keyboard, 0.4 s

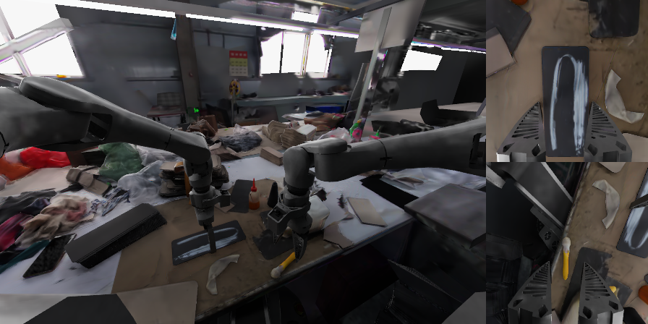R 146 507 369, 0 100 -1, -65 1 76, 77. L -138 575 469, 1 100 -1, 40 -1 -92, 119. Base. Camera 587, 0 45 90, 100 0 0

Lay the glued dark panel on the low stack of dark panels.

L> a2 f1
